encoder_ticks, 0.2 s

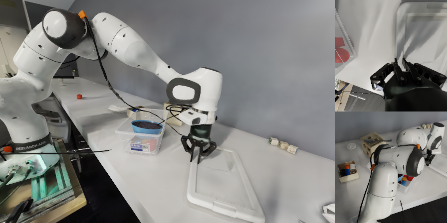R joints -36 38 -17 -87 12 122 95, 454 -532 28, -3 2 -100, 50 -87 -3, 24. Camera 63 -749 370, 67 67 -32, 71 -70 5
1641,2485,1856,1058,2186,3438,3124,24

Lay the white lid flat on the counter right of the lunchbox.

1633,2483,1859,1038,2197,3478,3111,0
